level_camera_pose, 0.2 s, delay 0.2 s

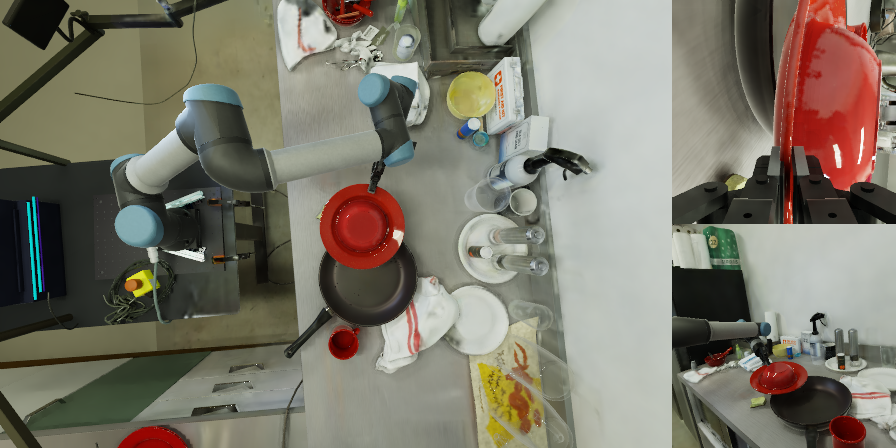R 107 925 165, -25 38 -89, -10 -92 -37, 4. Camera 1046, 0 100 6, 100 0 0
R527731291475538411490408463004

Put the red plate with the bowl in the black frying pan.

R537731251467537413487407465000
